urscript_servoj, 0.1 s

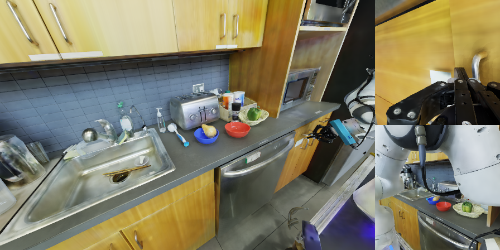R joints -78 45 10 -119 80 139 -50, 321 -447 29, 73 14 -67, 69 -16 71, 0. Camera 76 559 538, 82 -38 -43, -46 -88 -11
servoj([-1.3653, 0.7802, 0.1729, -2.0706, 1.3905, 2.4197, -0.8665])
rq_move(254)

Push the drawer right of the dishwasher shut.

servoj([-1.3386, 0.8028, 0.2040, -2.0294, 1.4507, 2.4587, -0.8528])
rq_move(255)
